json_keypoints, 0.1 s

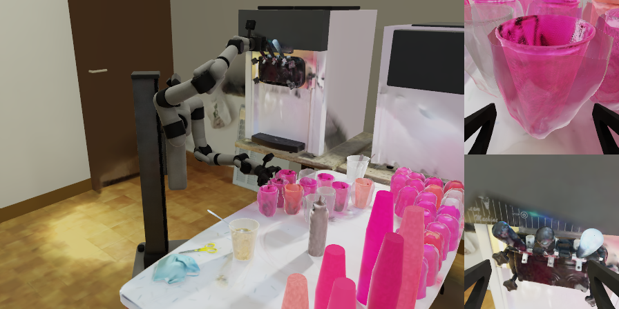R 454 121 651, 58 82 0, 82 -58 0, 89. L 498 -251 54, 61 -77 -19, -79 -62 1, 89. Base. Camera 65 -1941 824, 12 93 -34, 99 -12 0
{"right": {"points": [385.0, 23.0, 651.0, 409.8, 152.5, 651.6, 499.0, 89.3, 651.1]}, "left": {"points": [425.8, -158.7, 77.0, 455.4, -285.2, 54.7, 541.4, -217.6, 53.4]}, "base": [0.0, 0.0, 0.000]}

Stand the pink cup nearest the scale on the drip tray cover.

{"right": {"points": [385.0, 23.0, 651.0, 409.7, 152.6, 651.6, 498.9, 89.4, 651.1]}, "left": {"points": [439.9, -174.9, 77.4, 471.3, -300.0, 55.5, 553.4, -235.7, 54.3]}}
